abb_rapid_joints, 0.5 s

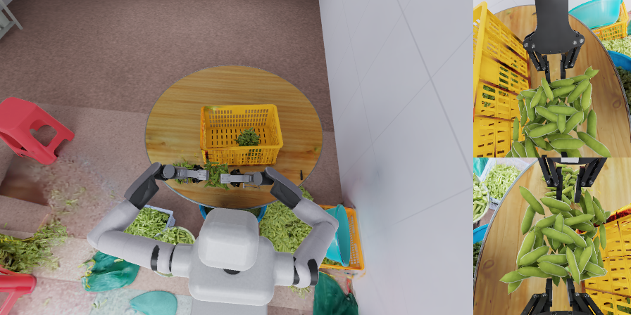R joints 52 33 -61 -105 1 41 49, 441 54 165, 31 58 -75, 90 6 42, 18. L joints -31 69 37 -111 -11 16 -54, 442 186 176, 38 -53 -76, -89 -1 -45, 18. Camera -107 -1 1309, 51 2 -86, 9 -100 2
T_ROB_R: MoveAbsJ [51.9,33.5,-60.8,-105.4,1.5,40.8,49.3], vmax, fine, tool0;
T_ROB_R: g_MoveTo 17.9;
T_ROB_L: MoveAbsJ [-31.4,68.8,37.4,-111.0,-11.2,15.6,-54.2], vmax, fine, tool0;
T_ROB_L: g_MoveTo 18.1;

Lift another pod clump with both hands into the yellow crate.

T_ROB_R: MoveAbsJ [53.4,33.2,-60.0,-105.6,1.8,41.3,50.2], vmax, fine, tool0;
T_ROB_R: g_MoveTo 17.6;
T_ROB_L: MoveAbsJ [-33.5,67.2,37.5,-111.2,-11.3,16.3,-56.7], vmax, fine, tool0;
T_ROB_L: g_MoveTo 17.6;
